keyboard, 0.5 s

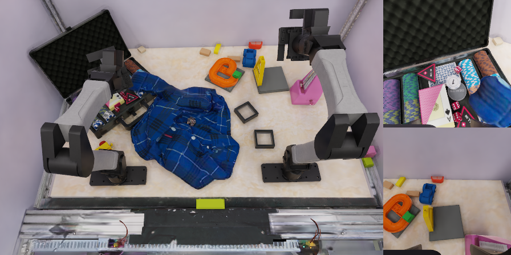R 315 713 663, -1 67 74, 100 0 1, 74. L -310 813 618, -36 67 65, 89 5 45, 74. Camera 950, -3 88 48, 100 3 0

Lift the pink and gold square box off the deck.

L> a4 f9 s7 i2 q4 j1
